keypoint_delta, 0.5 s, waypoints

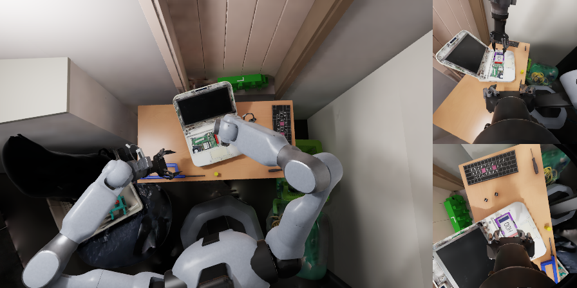R 38 1277 218, -3 100 8, -17 8 -98, 64. L -169 1237 93, 62 76 19, 34 -4 -94, 86. Camera 1363, 0 99 14, 100 0 0

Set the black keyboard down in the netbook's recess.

R558502504553498481473502537 L500500500498500504502500496
